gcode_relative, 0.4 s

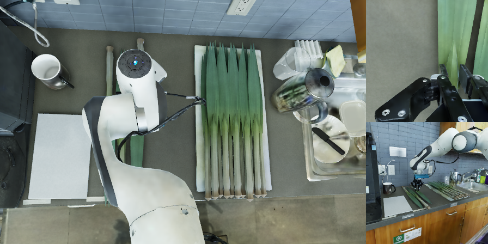R 704 139 159, 1 1 -100, 17 99 1, 23. Camera 489 141 998, 15 -16 -97, -16 -98 14

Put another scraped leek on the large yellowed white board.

G91 G1 X-4.9 Y-10.6 Z62.1 A-0.1 B-0.1 C-6.0 S0.3
